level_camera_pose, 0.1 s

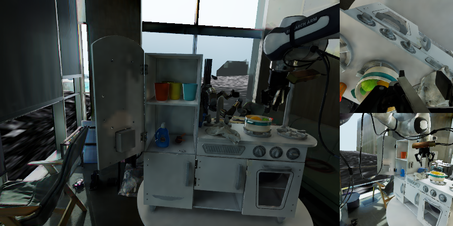R 424 154 796, 3 97 23, -89 13 -44, 49. Camera 313, 1 22 98, 100 -3 0
R606538449503597523411513456049

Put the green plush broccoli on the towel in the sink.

R608538461500597524413512452049
